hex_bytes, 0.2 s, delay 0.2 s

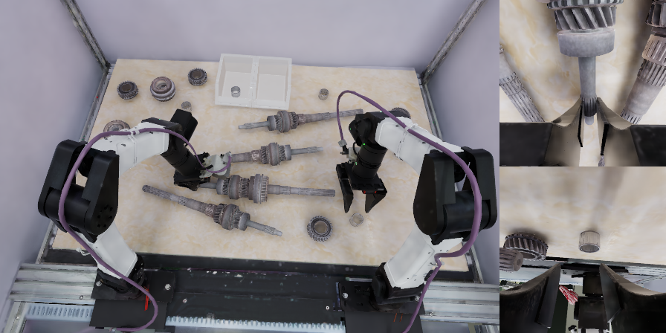R 287 778 286, -5 95 -30, 100 5 2, 53. L -152 814 365, 40 91 -12, -12 -8 -99, 17. Camera 840, 0 89 46, 100 0 0

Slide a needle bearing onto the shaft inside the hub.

80580480F7FC7F280F6B6800800800800800800FFF
